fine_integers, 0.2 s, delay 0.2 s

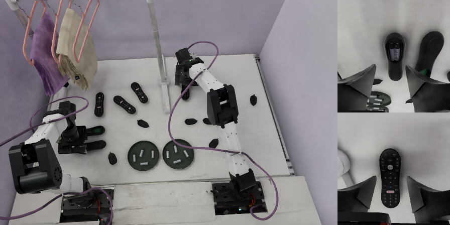R 542 -140 31, 47 -6 -88, -12 -99 0, 66. L 221 344 46, -5 20 -98, 99 11 -3, 65. Camera -166 -26 967, 50 -1 -86, -5 -100 -1
54203,-14047,3055,30138,-1882,7601,6558,22065,34356,4635,-19782,-22082,-1734,6550

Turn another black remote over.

54339,-13789,2506,30185,-1908,7640,6634,22892,34431,5641,-19934,-22357,-2232,6596
